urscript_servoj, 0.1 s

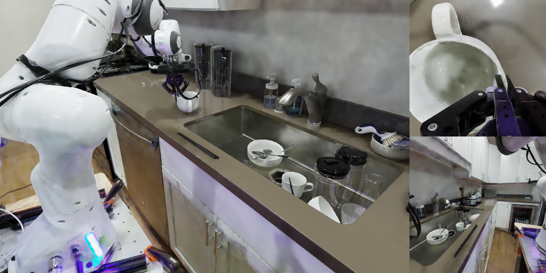R joints 34 45 9 -76 -11 121 -7, 565 478 60, 3 -3 -100, -82 58 -4, 4. Camera -17 -506 467, 53 70 -48, 79 -61 -1
servoj([0.5949, 0.7831, 0.1642, -1.3320, -0.2000, 2.1065, -0.1204])
rq_move(242)

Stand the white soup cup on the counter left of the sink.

servoj([0.5997, 0.8031, 0.1546, -1.3105, -0.2206, 2.1142, -0.1222])
rq_move(139)
